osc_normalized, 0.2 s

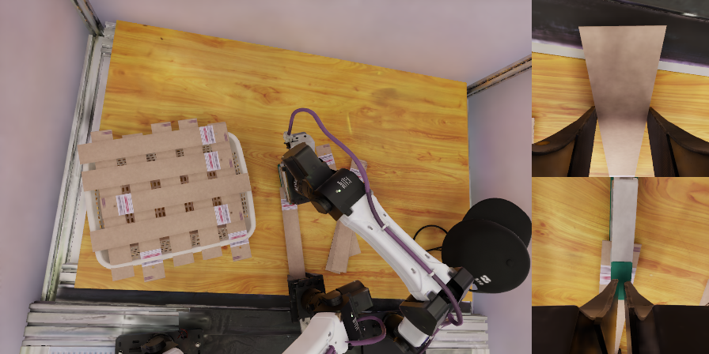R 369 -24 71, 25 6 -97, 22 -98 0, 5. L 134 -44 14, -4 1 -100, -9 100 2, 43. Camera 302 198 827, 13 -19 -97, -2 -98 19

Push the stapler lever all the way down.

[-0.013, 0.000, -0.075, 0.000, 0.000, 0.000, 0.90, 0.005, 0.009, -0.002, 0.006, -0.003, 0.003, 1.00]
